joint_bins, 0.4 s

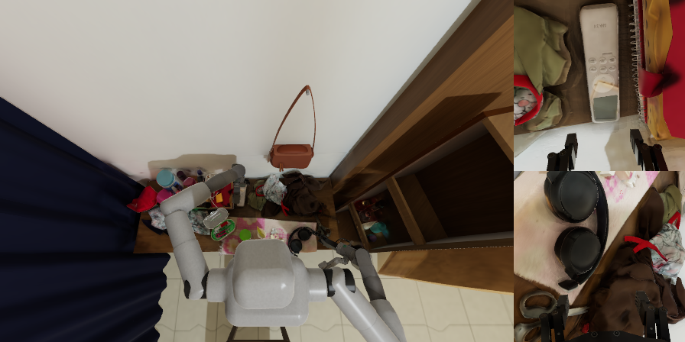R joints -72 38 34 -123 -69 -44 6, 178 -285 113, 46 54 -71, 47 53 71, 72. L joints -86 27 110 -75 28 -39 -54, 490 120 109, 11 -2 -99, 13 99 -1, 56. Camera 79 17 1323, 37 1 -93, -2 -100 -2

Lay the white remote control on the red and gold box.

128 128 128 128 128 128 128 255 135 125 130 134 137 130 136 201
